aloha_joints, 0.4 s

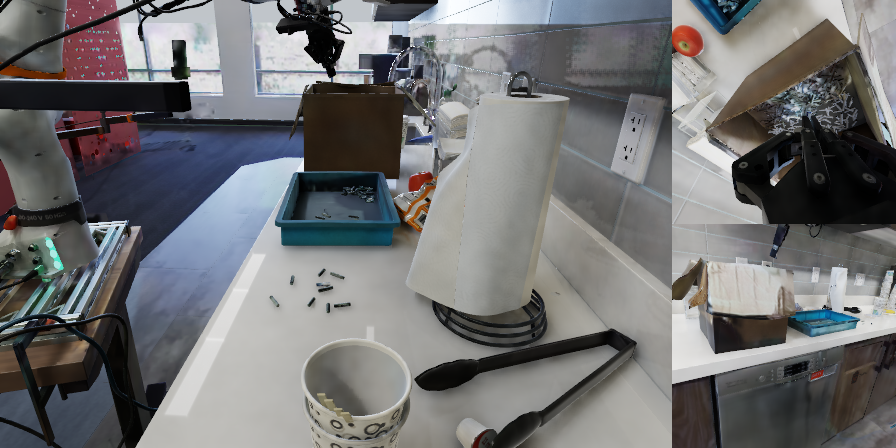R joints 5 16 18 -88 -4 126 -17, 689 268 313, 33 16 -93, -62 78 -8, 5. Camera 383 -968 380, 23 89 -39, 97 -25 0
[0.096, 0.283, 0.310, -1.541, -0.070, 2.196, -0.292, 0.06]

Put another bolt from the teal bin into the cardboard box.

[0.162, 0.388, 0.305, -1.387, -0.139, 2.184, -0.216, 0.00]
